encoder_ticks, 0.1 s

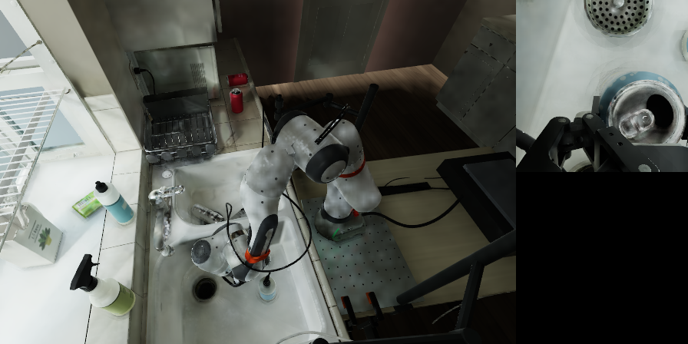R joints 12 25 6 -130 -5 138 1, 429 148 -163, -28 -11 -96, -36 93 0, 66. Camera 398 486 900, -9 -61 -78, -99 15 0
2188,2330,2122,574,1996,3618,2057,66

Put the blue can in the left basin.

2193,2346,2114,576,1990,3643,2064,66
